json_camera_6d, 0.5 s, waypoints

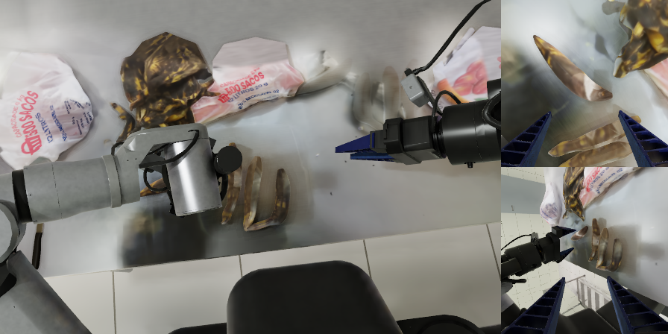R 166 -26 745, -80 5 60, 60 17 79, 58. L -118 21 886, -17 5 98, 37 -92 11, 91. Camera 934, 0 -25 -97
{"right": {"position": [0.166, -0.026, 0.745], "rotation": [0.064, -0.985, 0.162, 0.596, 0.168, 0.785], "gripper": 0.058}, "left": {"position": [-0.118, 0.021, 0.886], "rotation": [-0.914, -0.384, -0.135, 0.371, -0.922, 0.110], "gripper": 0.091}}

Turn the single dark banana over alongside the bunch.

{"right": {"position": [0.167, -0.026, 0.745], "rotation": [0.065, -0.984, 0.164, 0.595, 0.170, 0.785], "gripper": 0.056}, "left": {"position": [-0.162, 0.013, 0.885], "rotation": [-0.922, 0.342, -0.180, -0.378, -0.897, 0.230], "gripper": 0.091}}
